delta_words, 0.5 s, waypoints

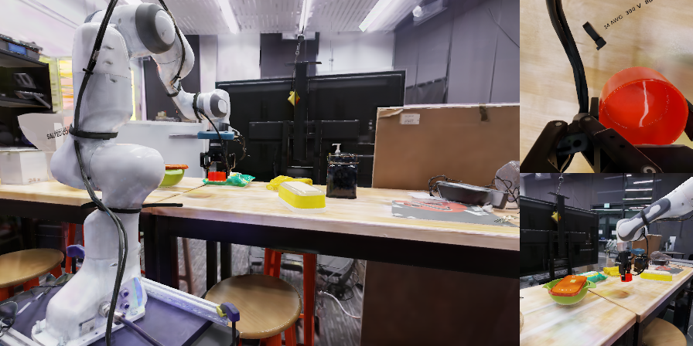R -172 158 1076, -2 99 -14, -100 -1 6, 74. Camera 232, 0 13 99, 100 -1 0

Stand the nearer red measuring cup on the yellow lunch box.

R right 192 up 40 near 76 tipnear 1 ccw 10 tipright 1 close 40
